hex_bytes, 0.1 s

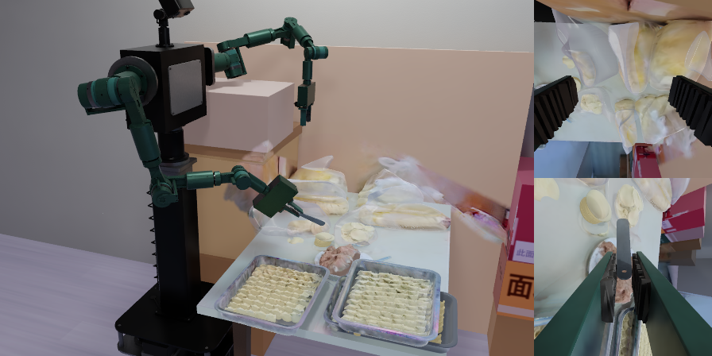R 118 760 1707, 74 63 26, 67 -74 -11, 13. L 174 514 2163, -1 100 -1, 31 1 95, 80. Camera 967, 0 34 94, 100 0 0

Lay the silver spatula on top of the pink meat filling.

7AB83382881E7E2A51FFF800800800800800800000
